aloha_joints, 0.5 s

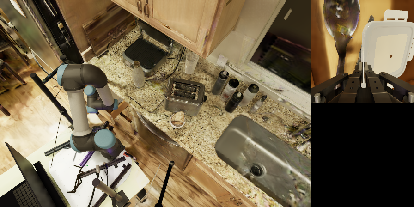R joints -137 -49 137 -195 -105 -48, 286 361 -116, 38 0 -92, 92 -3 38, 3. Camera -110 -497 1435, 35 30 -89, 65 -76 0
[-2.393, -0.857, 2.397, -3.405, -1.833, -0.836, 0.03]

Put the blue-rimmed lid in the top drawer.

[-2.391, -0.831, 2.385, -3.420, -1.843, -0.837, 0.03]
